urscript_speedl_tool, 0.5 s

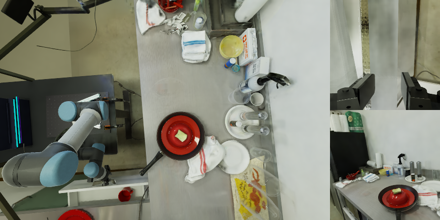R -404 1120 -418, 4 88 -47, -8 47 88, 30. Camera 1046, 0 100 6, 100 0 0

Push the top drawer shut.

speedl(in_tool([0.000, -0.048, 0.029, 0.11, 0.00, 0.00]), a=5)
rq_move(164)
